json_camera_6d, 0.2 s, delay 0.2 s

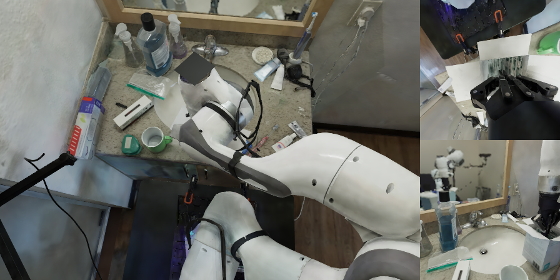R 3 -14 827, 9 38 92, -90 -36 24, 6. Camera 909, 1 -33 -94
{"arm": {"position": [0.003, -0.014, 0.827], "rotation": [-0.425, 0.852, -0.307, -0.900, -0.362, 0.241], "gripper": 0.006}}

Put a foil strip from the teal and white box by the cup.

{"arm": {"position": [0.004, -0.023, 0.804], "rotation": [-0.428, 0.852, -0.302, -0.898, -0.363, 0.246], "gripper": 0.000}}
